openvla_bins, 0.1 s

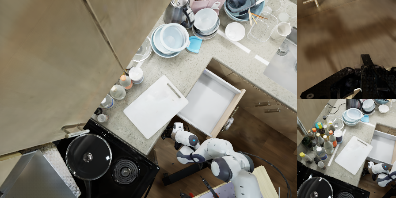R 103 237 1651, -51 -6 86, -67 65 -35, 0. Camera 1436, 0 -8 -100

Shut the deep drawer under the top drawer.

128 128 128 128 128 128 1
